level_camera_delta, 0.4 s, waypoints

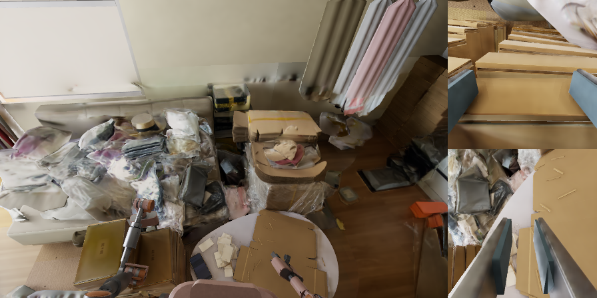R 284 1204 406, -26 56 79, 76 62 -19, 18. L -446 1313 592, 1 100 -5, 98 0 21, 78. Camera 1428, 1 71 70, 100 -1 0

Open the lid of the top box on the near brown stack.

R395516503477499549482 L530500460499501500500
